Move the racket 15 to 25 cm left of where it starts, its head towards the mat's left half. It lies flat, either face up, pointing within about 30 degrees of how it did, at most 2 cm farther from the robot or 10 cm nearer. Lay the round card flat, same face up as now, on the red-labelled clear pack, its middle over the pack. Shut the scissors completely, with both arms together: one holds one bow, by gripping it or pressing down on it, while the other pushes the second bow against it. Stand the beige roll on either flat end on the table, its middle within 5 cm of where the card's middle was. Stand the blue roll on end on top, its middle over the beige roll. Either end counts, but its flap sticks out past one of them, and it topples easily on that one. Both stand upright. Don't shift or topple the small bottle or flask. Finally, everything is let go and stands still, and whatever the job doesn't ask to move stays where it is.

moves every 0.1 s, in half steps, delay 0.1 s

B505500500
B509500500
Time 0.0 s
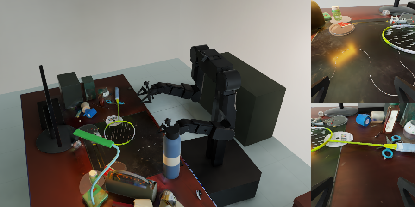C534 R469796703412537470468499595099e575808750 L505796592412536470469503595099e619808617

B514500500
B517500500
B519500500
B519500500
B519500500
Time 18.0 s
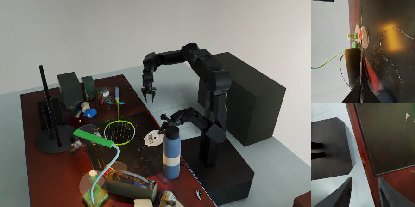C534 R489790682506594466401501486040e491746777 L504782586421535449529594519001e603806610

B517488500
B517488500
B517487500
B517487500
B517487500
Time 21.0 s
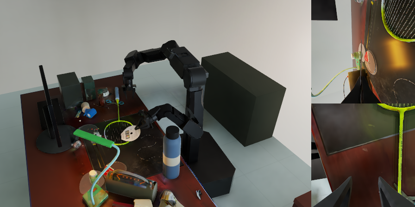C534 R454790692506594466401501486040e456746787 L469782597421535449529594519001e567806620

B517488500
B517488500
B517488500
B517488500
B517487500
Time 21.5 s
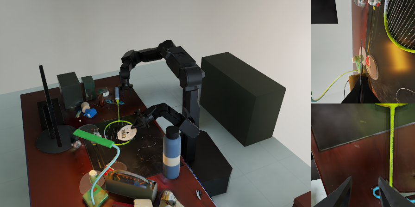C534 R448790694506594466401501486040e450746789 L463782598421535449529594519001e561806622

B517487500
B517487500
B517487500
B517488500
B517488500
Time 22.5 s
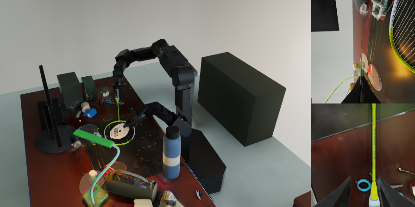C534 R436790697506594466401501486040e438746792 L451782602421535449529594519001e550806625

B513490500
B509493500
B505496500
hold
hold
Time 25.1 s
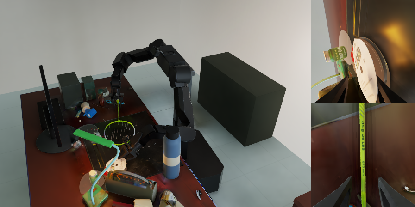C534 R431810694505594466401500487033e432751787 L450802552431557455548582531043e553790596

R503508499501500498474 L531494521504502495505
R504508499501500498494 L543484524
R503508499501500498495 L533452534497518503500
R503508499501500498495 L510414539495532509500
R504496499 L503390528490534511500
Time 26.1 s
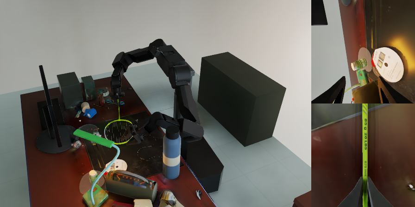C534 R433807694508594468401503487006e432750787 L455778564418553478551585514049e562777586

R493472502 L502504501
R493480502 L502508501
R493484502 L502506501
R493484502 L502506501
R493484502 L502506501
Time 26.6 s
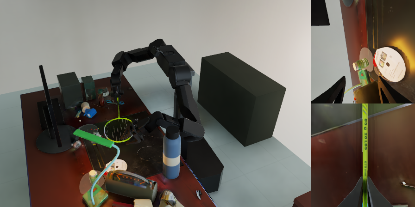C534 R432804693507594468401503486006e431748787 L456777564418552478551585513049e563775585

R492488504 L502504501
R496494505 L502504501
R499498504
hold
hold
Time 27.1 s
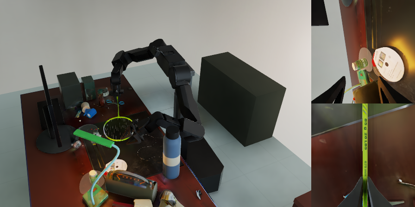C534 R432802693506594467401502486006e431747787 L456777564418553478551585514049e563775585

hold
hold
hold
hold
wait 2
R514500482 L487502513504502495500
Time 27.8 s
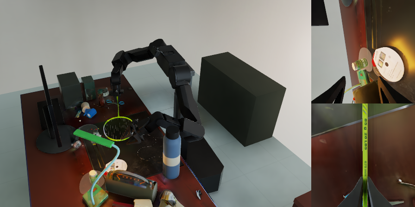C534 R432802693506594467401502486006e431748786 L456778564418553478551585514049e562776585

R531500462 L475504524507502492500
R568500421 L460494531510506495495
R597504389496492499495 L461496529512504495495
R617508380495488496495 L464502528511502493494
R618512389497490495495 L461502529513504494500e451500490
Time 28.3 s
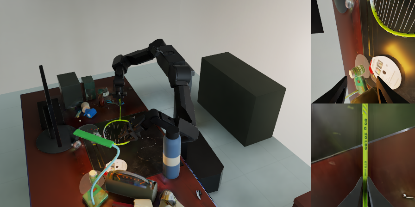C534 R440800680503594467400500490006e428753774 L451779570422560482558580516044e553777584

R608512394499492497495e489532364 L461500529513504494495e454490485
R604510393499492497495e493518359 L470506514508502490500
R580522421499490502495 L467500519511502491500
R551530439497494501495 L462502528511502491500
R523552474e506508462 L456500532514504496495e442504502
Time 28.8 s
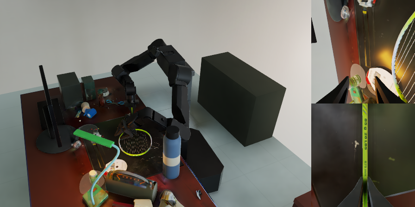C534 R461802658505594465401500486006e427760747 L445780577428568489566572521039e541778583

R516564490e505508478 L459500529514504496495e455492496
R513552498 L470510513506500487494
R506536494 L466502520512502489500
R508522494500498500534 L460502527513502492500e463476484
R512516496500498500535 L465510522512502489500e478460470
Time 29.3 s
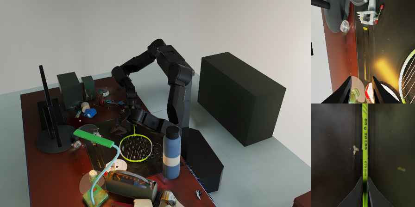C534 R462810656505594466401500487009e427761743 L436779586431573499570567526031e529779584

R514514496501498498527e497494484 L477510526509502486494
R514514496501498498508e497492484 L477504530507498485494
R510488503 L483504551507494485500e483452467
R503458503 L494506563508492484500e487452468
R499426521496500501500 L509506575504492480500
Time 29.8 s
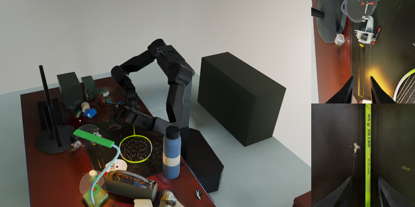C534 R463811657505594468401501487039e426759744 L431781597440580505576555535025e524771579

R492408537494502500500 L507496595508490484500
R481434578487506500494e482452593 L508494610507490485500e461484498
R475464603482510503494e496464633 L509494621511492487500e451486503
R474490630487512500490 L513492614508494484500
R480498630484514499495 L511494613509490484500
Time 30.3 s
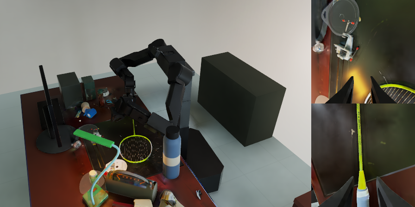C534 R457795671502591458400498493032e424749762 L434783619454589505578537550025e517764577

R485502628482514498491 L511494613507492485500e420422486
R482500631484514499494 L516494611507494485500e413420497
R477496627484516499491 L518496607504492482500
R473496628484518499495e610442658 L514498612504490480500
R473500628484518497492e620430641 L510506623502488475500
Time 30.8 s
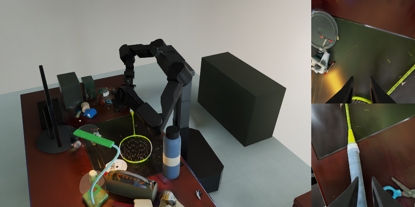C534 R450793701495582442400497504018e440739803 L437783645468595507573519565025e497749579

R470502629486520498495 L506512616497482472500
R465502632488520498493 L499520618490478467500
R460508634488522498500 L492530620485474463500e356416642
R463512627489522496491 L480534618488472479500e387456646
R466512617492520498495 L470534616495470496500
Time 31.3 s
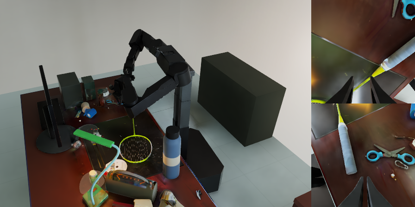C534 R444789730488570429401499516003e466718828 L440788676497600501560501580025e465734602

R475514584497514497500 L477544621510472514500
R485518560499512496500 L479552624517476531500
R495514528499506497500 L495550601516482528500e481548591
R503516518 L496548583514488523500e490542577
R503514511 L493542540504494514500
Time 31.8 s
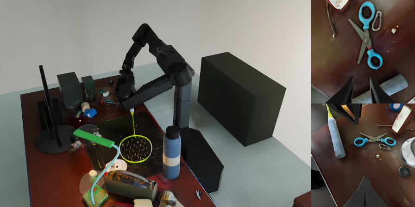C534 R439789744482566427403499524000e476709832 L435798705477597510541500591025e454743628

R503512509 L496544513
R503512509 L493534496
R503512509 L490526493
R504510508 L490514493
R503506505 L492510493
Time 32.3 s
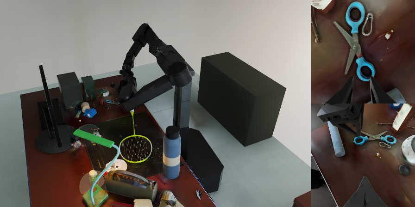C534 R440790745482566427403500524000e476709832 L435804709474596512540499592025e455748633

R499504504 L492504493
L490504493
L492504493
L492504493
L494504494
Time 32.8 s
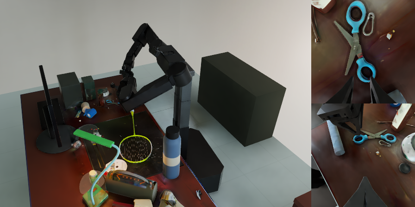C534 R439790745482567428403500525000e476709832 L435805709474596512540500592025e455749633

L495502496
L497502497
hold
hold
L501506498
L501512498500498500500
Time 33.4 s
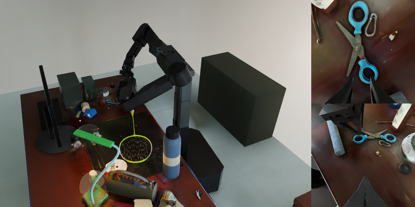C534 R439790745482567428403500525000e476709832 L434805708473596511539500592025e455749633

L503520497
L506522500
L504522499
L502520501
L501522498
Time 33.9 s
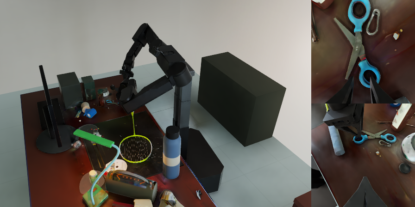C534 R439790745482567428403500525000e476709832 L434809708473596511538500592025e456751633

L500520500
L498520499
L497520503
L497514501
L499510502
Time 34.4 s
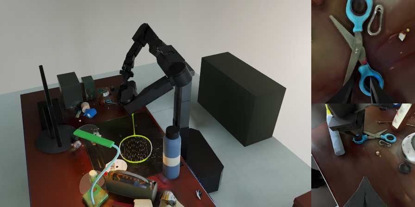C534 R439790745482567428403500525000e476709832 L434813708473596511539500592025e457754633

L500508500501496498494
L500508500501496498494
L502508501499498497491
L503506503499500497495
L503506503501500498492
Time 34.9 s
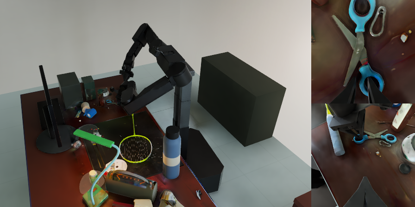C534 R439790745482567428403500525000e476709832 L433813708472596511537500593016e457754633

L503506503501500498495
L505506504501500498488
L505506504501500498489
L505504504501500498490
L507506504501500498490
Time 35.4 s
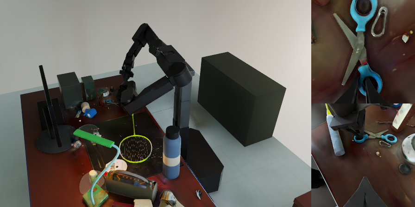C534 R439790745482567428403500524000e476709832 L433813707472596510537501593011e457753632

L505506504501500498490
L507492504
L508478502
L511460499501510498490
L509442499502520501490
R497504491 L507448485501538503490
R493506483 L509464478501552503490
R484514459496498501500 L508474469499554502490
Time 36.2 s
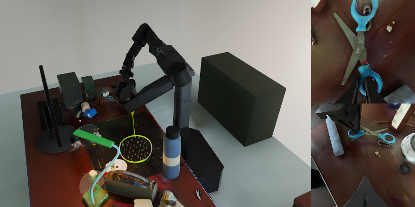C534 R439791745481567428403500525000e475710832 L436806707476596515555500584011e456748628

R476520439491498501500 L507476471499556502490
R469524427489498501500 L507474473501556503490e512460443
R467526428492498499500 L508478469500554500490e513462447
R465524432494500500500 L504478468500554500490
R465520434491500501500 L495472471501552503490
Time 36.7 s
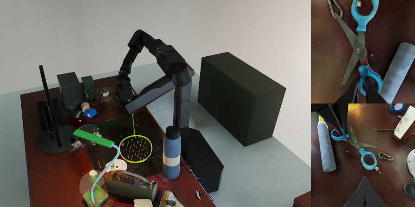C534 R433797732482564425403500524000e464721827 L441803701489596526590499543011e459739614

R471514446493500502500 L489476469499546504490
R474512456495500503500 L495484471497542501490
R481504468 L494488479497528501490e501478490
R485500476 L490488486499514502490e502488492
R488496486 L492492493
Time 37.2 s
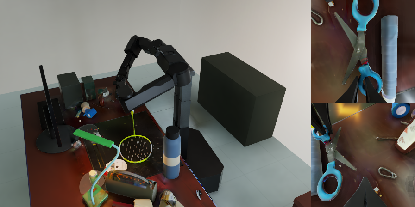C534 R429801722482561423403502524000e457730822 L442800695500596528600499506011e460730609

R490492491 L490490497
R492490491 L492490499
R492490491 L494490500
R492490491 L494490500
R492490491 L494490500
R492492491 L494492500
R496494494 L496494501
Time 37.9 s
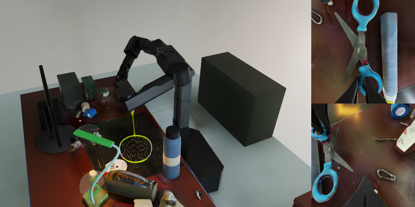C534 R428801721481561423403501524000e456731821 L442800695500596529600499505011e460730609

L498496499
hold
hold
hold
hold
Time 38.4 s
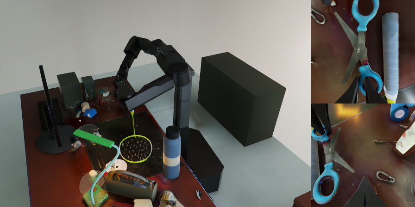C534 R428801721481561423403501524000e456731821 L441799694499596529600499505011e460730608

hold
R511502497
R523502493
R552504490499502497500
R575506489499504496500
R595510493500510494500
R595506498500514494500
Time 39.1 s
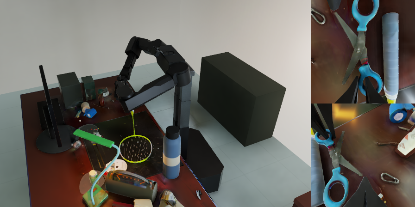C534 R432800719474559424405498531000e456733821 L441799694499596529600499505011e460730608

R595504491499514491500
R590504481498514493500
R584504462498514493500
R588502443495512490500
R573498431492512491500
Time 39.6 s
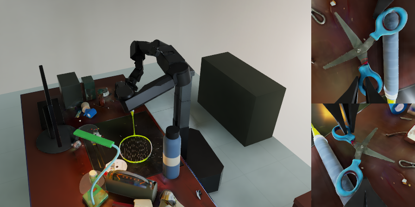C534 R446801716459561432413496549000e457744818 L441799694499596529600499505011e460730608

R560502433495514490500e501630431
R542502436496512492500e504616430
R527502444494512494500
R508498456494510498500
R505506466499508497500
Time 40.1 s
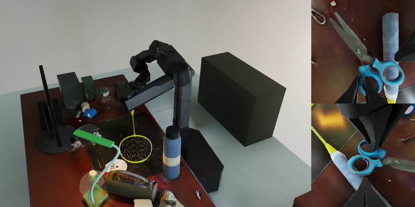C534 R453800702452560436420500560000e455769802 L441799694499596528600499505011e460730608

R499508470501506498500 L501502504
R499508466499506497500 L503500509
R498502474 L505498512
R502500480 L509496518
R510498495 L512494523504504499490
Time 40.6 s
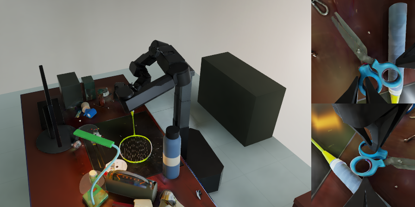C534 R452801698449562441425501566000e454776794 L439800691498597526600500507011e460729607

R518498504 L512494523504504499490
R525498514 L513494523504504499490
R526500523e529502528 L513496523504506499490
R521502519e524502523 L510498516
R510504514
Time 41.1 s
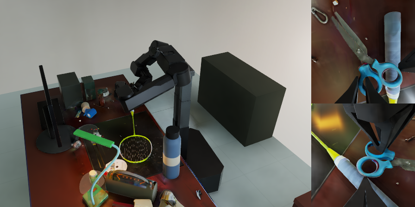C534 R455801699449560439424501564000e456776796 L440798695498596529600501505011e460729608

R503500509 L497508489
R503500509 L497508489
R503500509 L499508491
R504502508 L497506491
R503502505 L497504495
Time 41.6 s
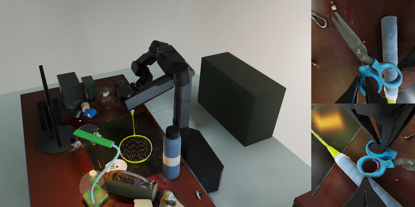C534 R455801700449560439424501565000e457776798 L441798696498596529600501504011e459729609

L497504497
L499502497
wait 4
R498494514 L492512498
R495486530 L487524496
R490484543 L475542492
R491484541 L468556489
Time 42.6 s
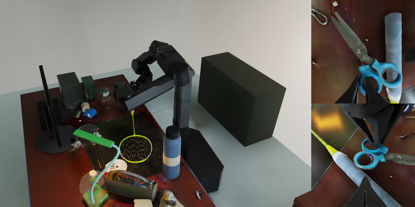C534 R455799704449560439424501565000e458772802 L439801694499596529600500504011e460730609

R492482537 L471558491
R492482537 L480552498
R486480537504500499500 L492538504
R479478537506498500500e511442544 L498530506e501526509
R467470529508494501514e503430541 L500516506500502500514e501518504
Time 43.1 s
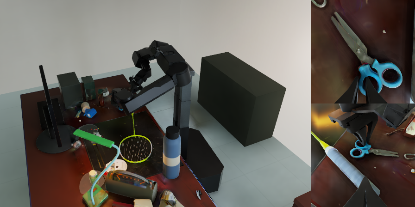C534 R453795714450562439423500564000e459759813 L434812692499596529600500506011e460735610

R450462530512494502510 L503506509500502500513
R437458526516490503522 L502504507500500500512
R424448521517488506513 L502504507
R417452515522488505521 L503484505
R410456506523490507514 L503464503
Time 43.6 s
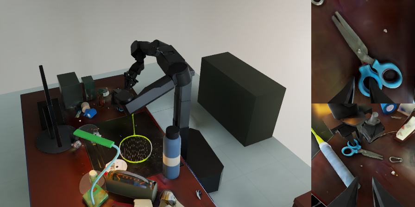C534 R444787720460572443416496554024e457741820 L434813692499596528600499506022e461737609

R408458478525488506521 L513444481508490509500
R413464457527486502514 L515426461513476519500
R416462410522482503520e406544407 L532434433518466523500
R418468394525480502513e391538381 L544442434521464526500
R418468377523478499520 L558454443524462524500e605544403
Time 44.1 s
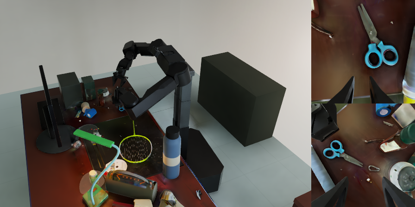C534 R427780713468585459409483537055e445737810 L435801681480592532595510530023e470736596

R414468382530480499514 L563466455524464523500e602556424
R412482390534480498520 L562472470527462521500
R411488398535478497513e422426359 L555472472524460524500
R399498421541478496508e438408368 L557474479524462524500
R385500440546478500500 L561480480524462523500
